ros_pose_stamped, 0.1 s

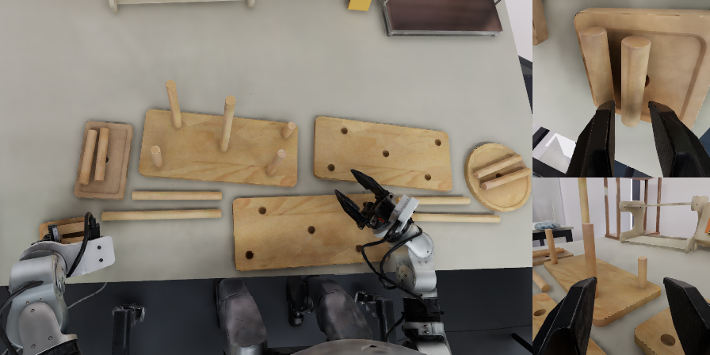R 308 -43 92, 63 76 14, 77 -64 -3, 46. L 197 450 32, 32 27 -91, -92 -15 -37, 22. Camera 146 204 704, 26 -15 -95, 0 -99 16
right_pose: {position: {x: 0.3083, y: -0.0426, z: 0.0920}, orientation: {x: -0.597, y: -0.271, z: -0.679, w: 0.330}}
right_gripper: {position: 0.0460}
left_pose: {position: {x: 0.1968, y: 0.4500, z: 0.0319}, orientation: {x: -0.756, y: 0.619, z: -0.039, w: 0.210}}
left_gripper: {position: 0.0221}

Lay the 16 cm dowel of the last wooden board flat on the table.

right_pose: {position: {x: 0.3083, y: -0.0426, z: 0.0919}, orientation: {x: -0.597, y: -0.271, z: -0.679, w: 0.331}}
right_gripper: {position: 0.0461}
left_pose: {position: {x: 0.1930, y: 0.4480, z: 0.0436}, orientation: {x: -0.756, y: 0.620, z: -0.041, w: 0.208}}
left_gripper: {position: 0.0212}
